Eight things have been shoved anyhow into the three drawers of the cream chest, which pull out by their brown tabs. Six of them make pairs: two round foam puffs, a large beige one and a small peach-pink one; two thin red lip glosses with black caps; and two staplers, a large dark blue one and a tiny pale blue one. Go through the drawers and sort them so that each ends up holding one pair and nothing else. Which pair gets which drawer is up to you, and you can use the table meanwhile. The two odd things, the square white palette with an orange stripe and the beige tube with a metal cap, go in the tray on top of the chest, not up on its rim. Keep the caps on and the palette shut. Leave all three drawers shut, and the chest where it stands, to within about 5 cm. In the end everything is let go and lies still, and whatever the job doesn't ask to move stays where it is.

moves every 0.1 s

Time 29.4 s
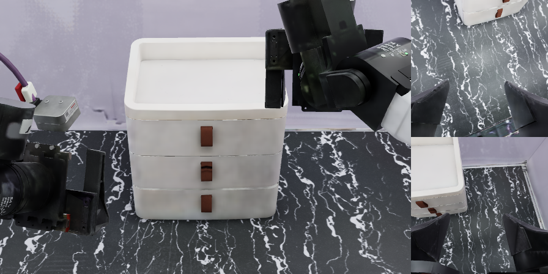C537 R540600409518538591598491485091 L455628378533559573594488467091

L508500516507494498500
L517501532514488497500
L534512546518484496489
L547518555521481495489
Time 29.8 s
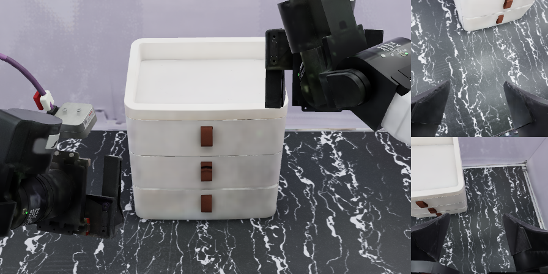C537 R540600409518538591598491485091 L462634383529555578595491471085

L553524558521480495484
L554525557521479494491
L553522556522479494487
L553519555523479493492
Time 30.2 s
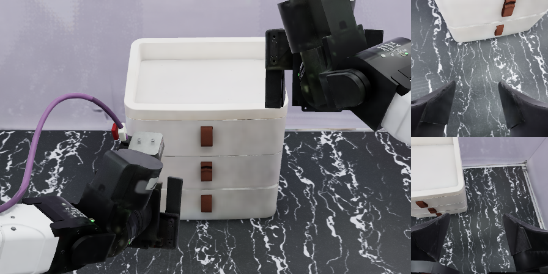C537 R540600409518538591598491485091 L479653395517550585598498482069

L553523553521480495487
L555522552520481495491
L550515545517485496490
L543513535514489497495
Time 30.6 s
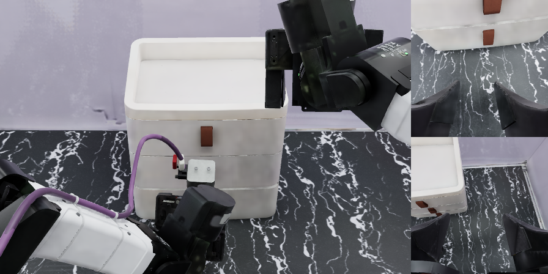C537 R540600409518538591598491485091 L494671407504543590600505493056

L526500522511492496500
L514488515509494495500
L507480510508495495500
L507477509508496494500
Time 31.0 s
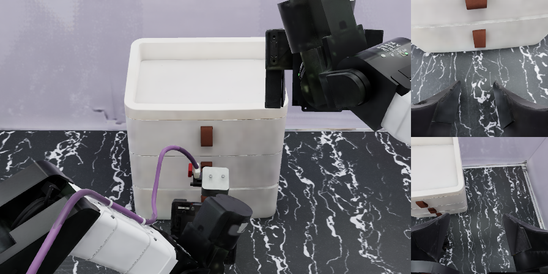C537 R540600409518538591598491485091 L497675409502540591600506495055

L507478508507496495500
L507479508506496495500
L506482506505497496500
L504488503504498497500
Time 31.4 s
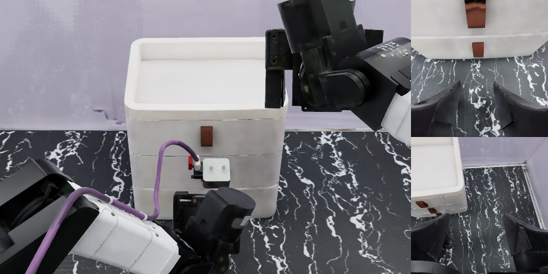C537 R540600409518538591598491485091 L499671411500536593600503499055

L501495500
hold
hold
hold
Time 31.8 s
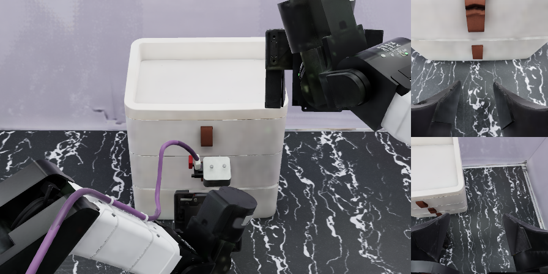C537 R540600409518538591598491485091 L499670411500534594600502500055

hold
L501504513500502500500
L502508527
L501512536
L499519540
L495521534497502503494
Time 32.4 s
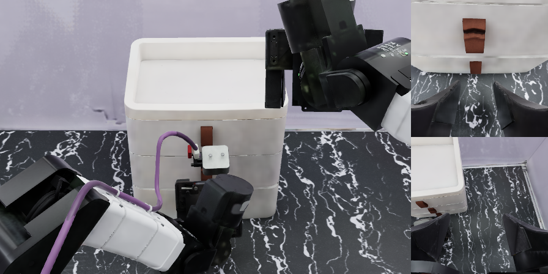C537 R540600409518538591598491485091 L499671420499533595600499501054

L497518527497503503494
L500511518497503503493
L501509510498503503500
L500511505497503503500
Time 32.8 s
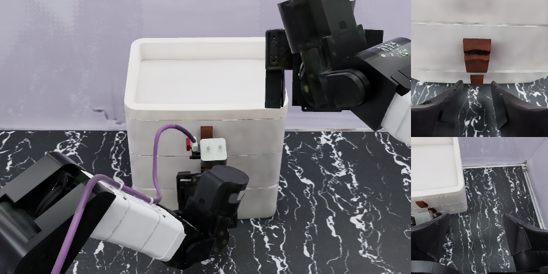C537 R540600409518538591598491485091 L499671425499532595600499501047

L499514503497503504500
L499514502497503503494
L498514503497502503494
L498512503497502503488
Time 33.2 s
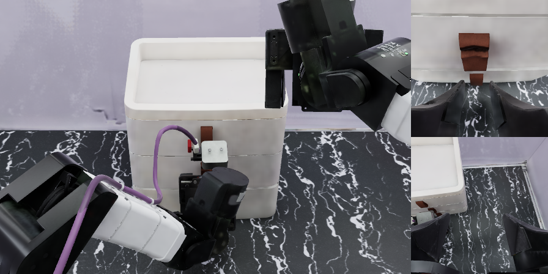C537 R540600409518538591598491485091 L499673425500534594600500500041

L498508503498501502488
L500502501499501501488
L501499500500500500488
L501499499500500500488
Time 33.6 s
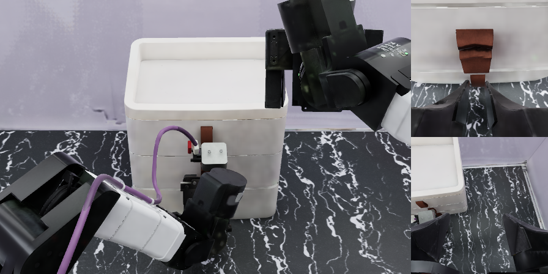C537 R540600409518538591598491485091 L499675426501535594600501499024

L500499499500500500488
L499499499500500501488
L498499499500499501490
L498500499500499501494
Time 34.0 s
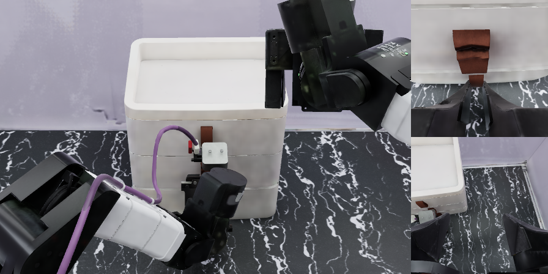C537 R540600409518538591598491485091 L499675426501535594600501498019

L498499499500499501494
L496500483500497501494
L495502466500496500504
L493502447500496501500
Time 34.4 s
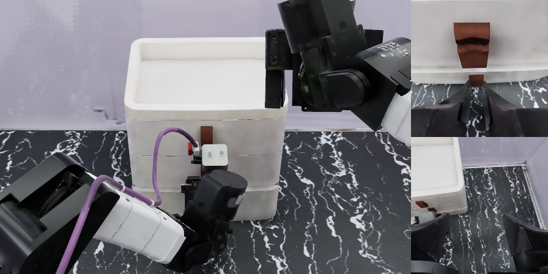C537 R540600409518538591598491485091 L499675423501535594600501498019

L492503431500495501500
L492503427500496502500
L492502428500496502500
L493502435500497502500
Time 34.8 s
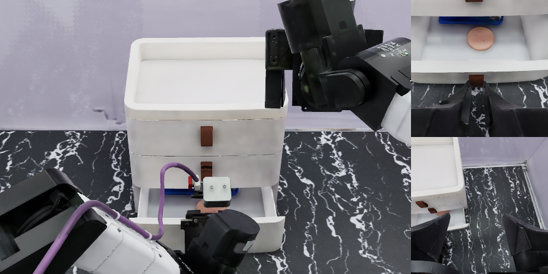C537 R540600409518538591598491485091 L500675403501535594600501499019

L493501440500497502500
L495500451500498502500
L496499459500499501500
L497499473
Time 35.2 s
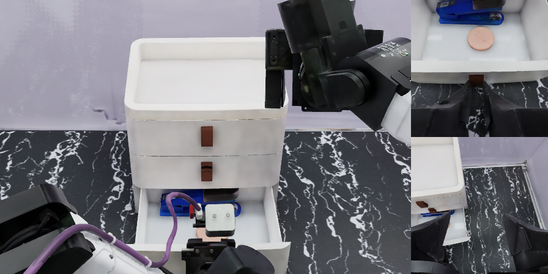C537 R540600409518538591598491485091 L500675390500534594600501500019

L497498483500501501500
L497498489
L497498489
L497498489500501501524
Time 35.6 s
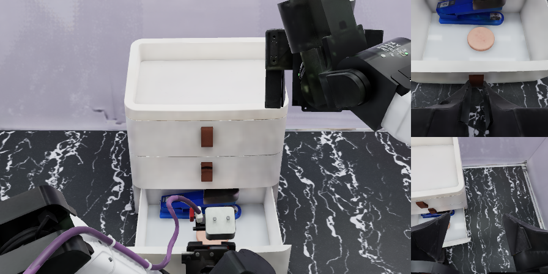C537 R540600409518538591598491485091 L500675389500534594600501500021

L497498489500501501524
L497498490500501501519
L495497494
L494498499
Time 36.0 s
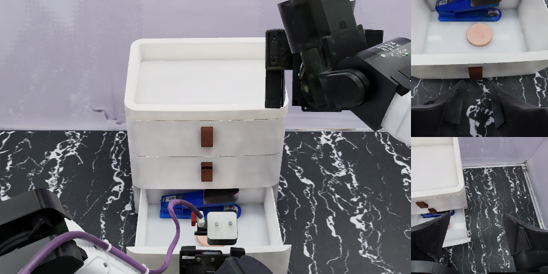C537 R540600409518538591598491485091 L500674386501535594600502498042

L496500501
L498502501
L494504486497499503500
L490506471494499507500
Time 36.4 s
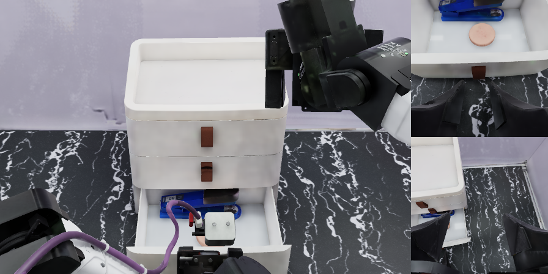C537 R540600409518538591598491485091 L499674385500535594600504499042

L488487476487501508500
L489466488481502508500
L493442509480500503500
L501428521481499497500
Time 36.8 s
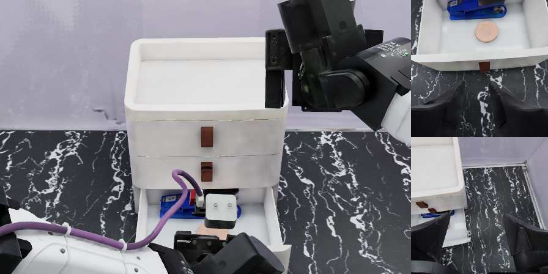C537 R540600409518538591598491485091 L497661383498546589600507498042

L504438523485499495500
L506454520489500495500
L504481509491501498500
L504497502493502500500
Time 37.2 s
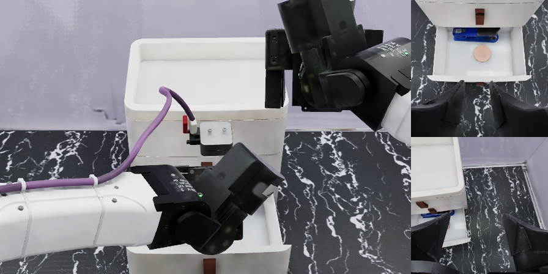C537 R540600409518538591598491485091 L498644390499551586600501501042

L504508499494502501500
L505508500495502500500
L507506501496502499500
L508505502497502498500
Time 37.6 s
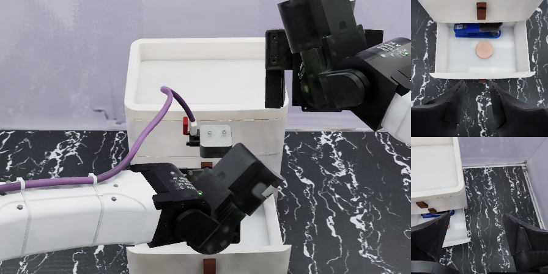C537 R540600409518538591598491485091 L498645389499553584600503500042

L508504503498501498500
L506503503
L503501503
L501500502
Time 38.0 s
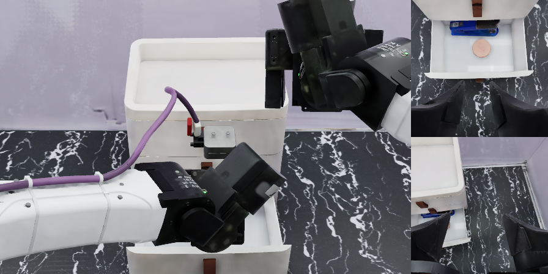C537 R540600409518538591598491485091 L499646389500555583600502499042

L501498501
L501498501
hold
hold
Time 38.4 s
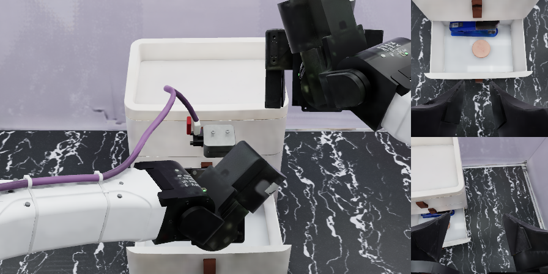C537 R540600409518538591598491485091 L499646389500555583600501499042

hold
R509502504500497500500
R518504507501494501500
R540506510501495501500
R557499511504496501500
